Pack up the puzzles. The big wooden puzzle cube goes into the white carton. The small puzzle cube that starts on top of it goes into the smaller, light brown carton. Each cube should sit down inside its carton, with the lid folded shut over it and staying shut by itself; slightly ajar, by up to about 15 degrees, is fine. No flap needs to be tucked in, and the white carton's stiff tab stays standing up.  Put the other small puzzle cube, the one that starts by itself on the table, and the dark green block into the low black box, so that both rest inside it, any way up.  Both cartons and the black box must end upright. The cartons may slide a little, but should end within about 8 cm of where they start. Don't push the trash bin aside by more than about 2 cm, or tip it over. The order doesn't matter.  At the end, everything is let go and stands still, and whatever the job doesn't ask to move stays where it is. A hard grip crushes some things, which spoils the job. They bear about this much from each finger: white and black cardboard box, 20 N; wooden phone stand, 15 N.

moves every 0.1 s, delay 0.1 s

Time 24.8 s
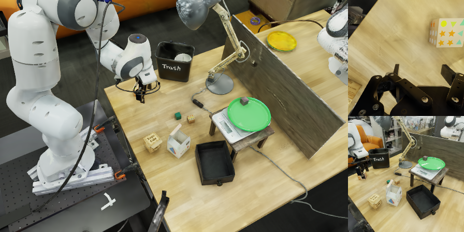C555 R471757462500600500533500594084e431598413

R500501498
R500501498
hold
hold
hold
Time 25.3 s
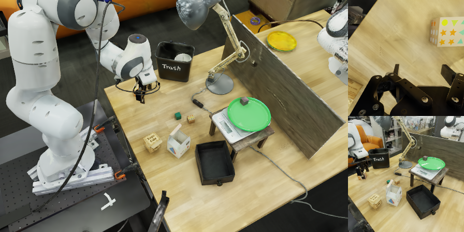C555 R471758462500600500534500594084e430598413

hold
R495498509
R490497519
R482496534500499501500
R476497544500498501500
R475501547500497501500
R475506546499497501500
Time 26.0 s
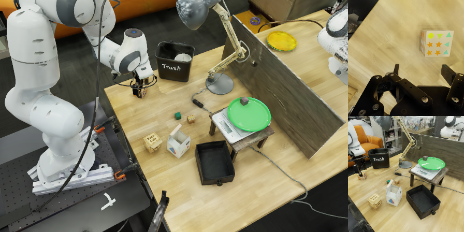C555 R465756473501600501532499595084e428599416

R482513533
R489518522
R496522511
R500523505
R501517504
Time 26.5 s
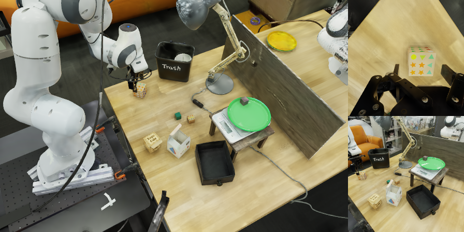C555 R460761480500600499530501595084e427603422

R500510505
R500505506
R500501506
R500501506
R500501505
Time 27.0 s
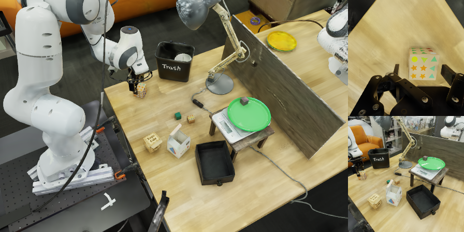C555 R461763481500600498530502595084e428605425

R499501504
R499501502
hold
hold
hold
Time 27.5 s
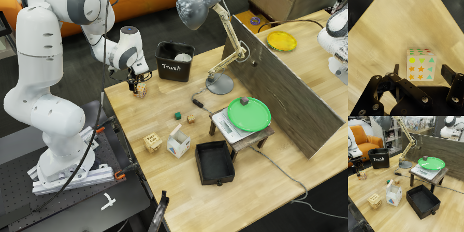C555 R461764482500600499530501595084e428605425

hold
hold
hold
R500500500500500500460
R500500500500500500460
R500500500500500500460
